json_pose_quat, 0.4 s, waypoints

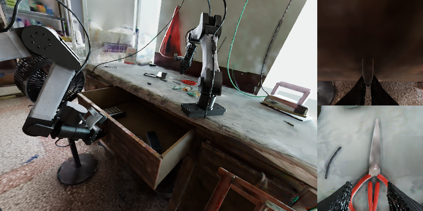R 460 -530 319, 12 14 -98, 77 -64 1, 47. L 124 15 76, 43 -71 -57, -86 -52 0, 9. Camera -391 -21 498, 82 -35 -44, -32 -94 15
{"right": {"position": [0.460, -0.530, 0.319], "rotation": [0.036, -0.900, -0.425, -0.085], "gripper": 0.047}, "left": {"position": [0.124, 0.015, 0.076], "rotation": [0.228, 0.771, -0.435, 0.407], "gripper": 0.009}}

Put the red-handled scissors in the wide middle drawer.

{"right": {"position": [0.449, -0.540, 0.321], "rotation": [0.038, -0.905, -0.418, -0.071], "gripper": 0.048}, "left": {"gripper": 0.000}}
